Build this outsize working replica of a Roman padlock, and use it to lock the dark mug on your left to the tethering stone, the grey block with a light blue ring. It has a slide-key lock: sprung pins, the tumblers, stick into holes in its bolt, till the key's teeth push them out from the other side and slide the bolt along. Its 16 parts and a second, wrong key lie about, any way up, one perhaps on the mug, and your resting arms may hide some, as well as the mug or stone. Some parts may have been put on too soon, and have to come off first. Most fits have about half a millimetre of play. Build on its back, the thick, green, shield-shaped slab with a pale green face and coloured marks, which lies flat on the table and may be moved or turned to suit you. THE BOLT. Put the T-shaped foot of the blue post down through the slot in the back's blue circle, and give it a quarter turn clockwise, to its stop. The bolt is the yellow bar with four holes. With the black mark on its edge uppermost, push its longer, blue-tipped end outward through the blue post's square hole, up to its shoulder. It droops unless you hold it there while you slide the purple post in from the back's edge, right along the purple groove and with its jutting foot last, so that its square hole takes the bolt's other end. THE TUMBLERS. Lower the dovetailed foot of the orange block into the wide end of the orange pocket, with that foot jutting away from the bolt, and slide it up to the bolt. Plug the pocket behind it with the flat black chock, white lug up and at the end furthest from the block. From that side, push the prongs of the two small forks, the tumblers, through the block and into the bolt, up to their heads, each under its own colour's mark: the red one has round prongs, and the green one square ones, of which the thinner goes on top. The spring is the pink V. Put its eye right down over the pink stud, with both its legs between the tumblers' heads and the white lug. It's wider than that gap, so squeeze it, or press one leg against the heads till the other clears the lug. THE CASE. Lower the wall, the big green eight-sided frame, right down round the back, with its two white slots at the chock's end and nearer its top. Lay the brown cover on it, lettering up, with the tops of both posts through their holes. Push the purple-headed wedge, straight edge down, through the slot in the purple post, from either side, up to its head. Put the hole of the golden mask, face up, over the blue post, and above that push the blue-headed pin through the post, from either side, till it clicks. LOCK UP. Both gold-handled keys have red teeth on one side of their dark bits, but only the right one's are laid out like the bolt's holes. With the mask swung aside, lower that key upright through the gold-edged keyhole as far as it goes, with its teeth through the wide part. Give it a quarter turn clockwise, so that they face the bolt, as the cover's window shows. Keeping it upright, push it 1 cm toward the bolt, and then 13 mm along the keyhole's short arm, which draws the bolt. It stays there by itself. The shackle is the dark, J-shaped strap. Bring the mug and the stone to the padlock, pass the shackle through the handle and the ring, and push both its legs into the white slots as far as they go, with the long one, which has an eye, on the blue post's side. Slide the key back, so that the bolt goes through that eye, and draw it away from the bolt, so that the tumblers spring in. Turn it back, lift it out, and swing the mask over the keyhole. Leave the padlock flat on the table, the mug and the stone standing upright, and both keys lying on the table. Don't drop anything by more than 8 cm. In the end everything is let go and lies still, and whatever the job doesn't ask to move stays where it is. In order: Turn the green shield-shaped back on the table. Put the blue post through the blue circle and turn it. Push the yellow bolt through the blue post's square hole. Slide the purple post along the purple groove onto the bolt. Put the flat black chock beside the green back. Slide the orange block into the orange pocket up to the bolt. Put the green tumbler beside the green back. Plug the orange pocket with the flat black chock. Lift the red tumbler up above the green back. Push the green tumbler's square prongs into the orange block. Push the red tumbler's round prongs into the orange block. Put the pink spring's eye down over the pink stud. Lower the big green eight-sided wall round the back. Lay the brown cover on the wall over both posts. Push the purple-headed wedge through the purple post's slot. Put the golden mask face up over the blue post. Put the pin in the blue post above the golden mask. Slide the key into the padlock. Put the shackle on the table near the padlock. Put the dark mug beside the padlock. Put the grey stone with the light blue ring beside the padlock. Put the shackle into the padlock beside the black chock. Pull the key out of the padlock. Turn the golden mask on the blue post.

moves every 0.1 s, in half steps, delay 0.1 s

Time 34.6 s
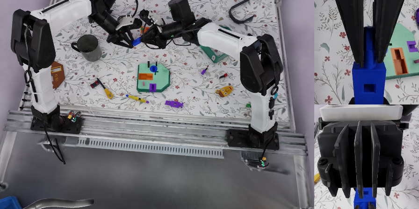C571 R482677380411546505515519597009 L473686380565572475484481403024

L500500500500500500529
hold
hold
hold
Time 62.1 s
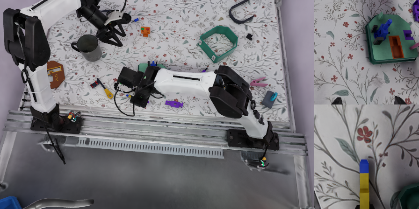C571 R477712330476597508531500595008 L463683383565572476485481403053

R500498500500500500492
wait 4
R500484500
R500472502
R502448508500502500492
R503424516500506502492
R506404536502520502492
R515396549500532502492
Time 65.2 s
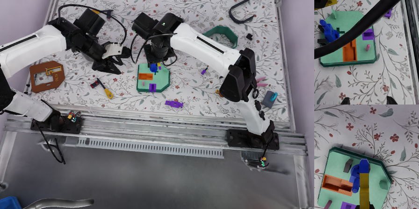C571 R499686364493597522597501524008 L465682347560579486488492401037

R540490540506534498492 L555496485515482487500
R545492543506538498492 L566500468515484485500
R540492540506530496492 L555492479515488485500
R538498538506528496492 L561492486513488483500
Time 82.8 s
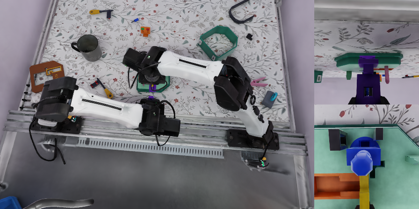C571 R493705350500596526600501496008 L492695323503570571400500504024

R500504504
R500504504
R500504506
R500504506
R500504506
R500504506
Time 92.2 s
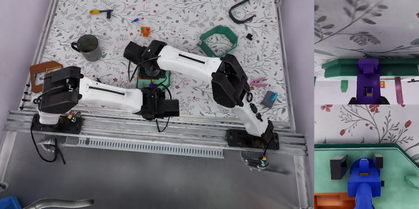C571 R494705355502596526600499496008 L493701338503570571400500505024

L497498510
L496498506
R500500500 L500500500
hold
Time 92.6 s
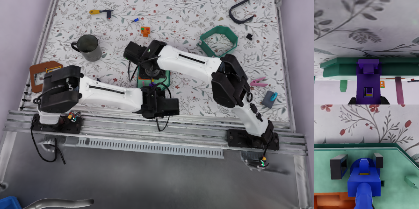C571 R494705355502596526600499496008 L493701338503570571400500504024

L500498498
hold
L500496494
L501494490
L501494490504502500490
L501494488510504499490
L500494492506506500490
L498494496500508500490
L498494500492506500490
L500494500486502501490
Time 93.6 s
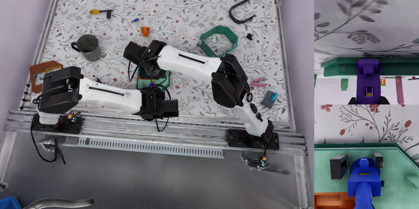C571 R494705355502596526600499496008 L493701338505568573400500507024

L500494500486496501490
L500494500488490501490
L502494496494488500490
L505496488500488498490
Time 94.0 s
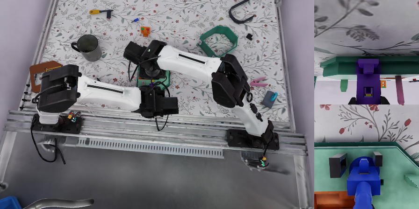C571 R494705355502597525600499496008 L493701340503571570400500504024

L505496482506492500490
L505496480510498499490
R498500504 L503494486506502500490
R498500504 L501494490500506502490
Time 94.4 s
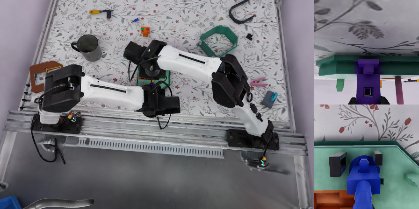C571 R494705355502597525600499496008 L493701340501569572400501500024

R498502504 L502496492498506502490
R498502504 L500496492498506502490
R498502504 L501496490496506500490
R498502504 L501494490496504500490
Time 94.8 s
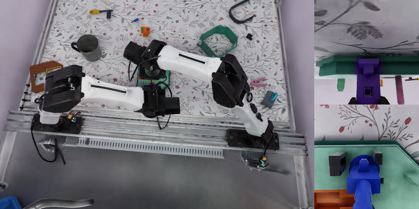C571 R494705355502597525600499496008 L493701340501569573400500502024

R498502504 L501496490496504500490
R498500504 L499496490
R498502504 L500496496
R498502504 L500496500
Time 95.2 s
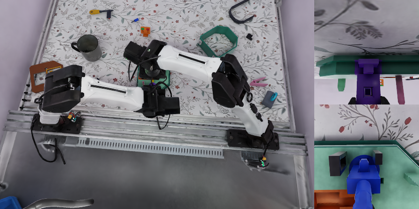C571 R494705355502597525600499496008 L493701340501569573400499503024

R498502504 L500496504
R498500504 L498496506
L498496506
L498496506494502498490
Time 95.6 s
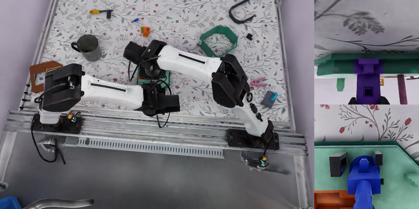C571 R494705355502597525600499496008 L493701342502568573400500503024

L498496506494502498490
L498496504494504500490
L498496500494504500490
hold
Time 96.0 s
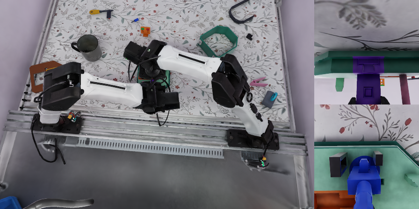C571 R494705355502597525600499496008 L493701344502569573400499504024

hold
L500496498
L498496500
hold
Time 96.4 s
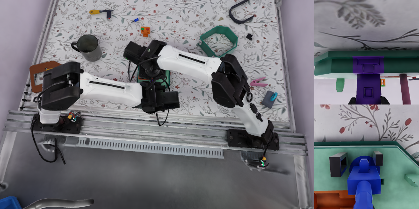C571 R494705355502597525600499496008 L493701344503569572400499504024

L498496498
L500496498
L500496498
L500496498
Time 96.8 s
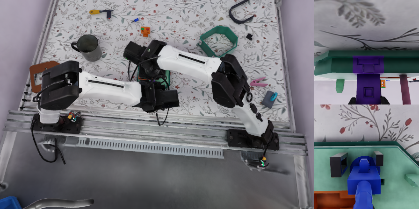C571 R494705355502597525600499496008 L493701344503570571400500504024

L500496498
L500496498
L500496498
L500496498
L502496498
L502496498
L502496498
L502496498
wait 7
R502500504 L502496500
R503500510 L502498502
R502500508 L502496502
R500500506
R500500504
R500500504
R500500504
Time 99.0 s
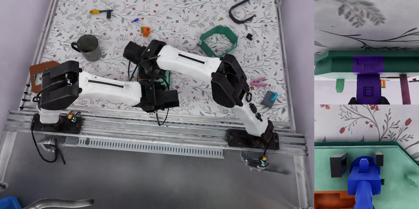C571 R494705355502597525600499497008 L493701344503570571400500504024

R500502504
R500502504
R500500504
R500500504
R500502504
R500502504
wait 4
R500500504 L502498498
R500502506 L502498494
R500502504 L502498494500500500525
R500502504 L502498494500500500525
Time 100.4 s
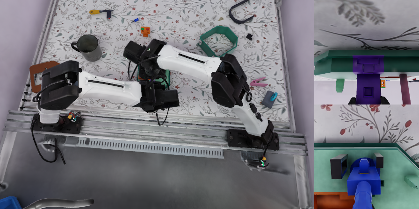C571 R494705356502597525600499497008 L493701344503571571400500504024

L502498496500500500523
L502504496
L502508496
L502510496
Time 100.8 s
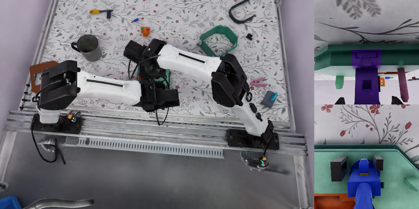C571 R494705356502597525600499497008 L493700344502571571400499504048

L500510498
L500510498
L500510500
L500510500
L500510500
L498510498
L496510498
L496510498
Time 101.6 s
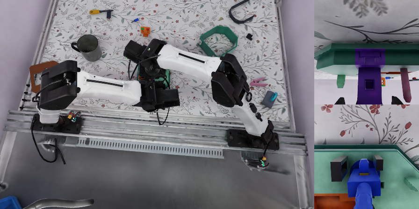C571 R494705356502597525600499497008 L493699344503570571400501503048

L494510498
L496508498
L496508498
L498506500
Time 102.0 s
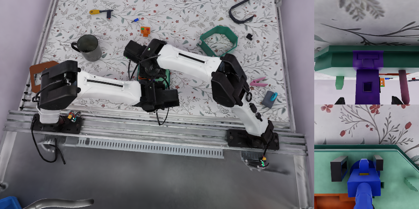C571 R494705356502597525600499497008 L493700344503571571400500503048

L500504500
hold
hold
hold
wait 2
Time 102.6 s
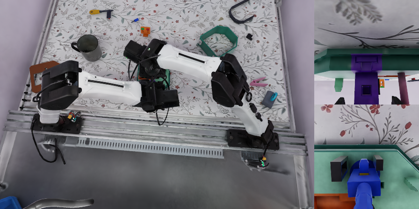C571 R494705356502597525600499497008 L493701344502571571400500503048

hold
R500500500
hold
R500500500500500500524
R500500500500500500524
R500500500500500500522
R504492494
R501484490
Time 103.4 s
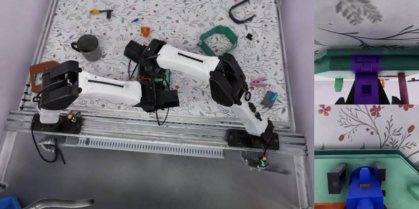C571 R494707357502597525600499496031 L493701344502571571400500503048

R501484490
R501484490
R500484492
R502484494
R502484496
R500484496
R498484498
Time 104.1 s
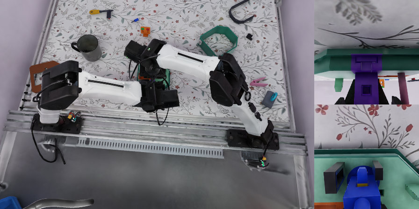C571 R494707357503597525600498496031 L493701344502571571400500503048

R498486498
R496488500
R498494500
hold
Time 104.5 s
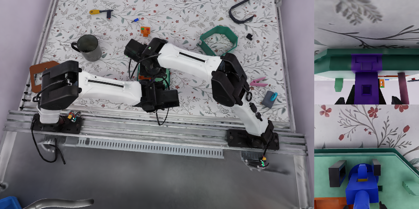C571 R494704357501597526600500496031 L493701344502571571400500503048

R500506498
R500506498
R500506498
R500506498
R500506498
R500506498
R500506498
R500506500
R500506500
R502506500
R500506500
R502506500
R502506500
R502506500
R502506500
R502506500
R502492498
R500478498
R502452500 L499488490
R500426504 L499478482
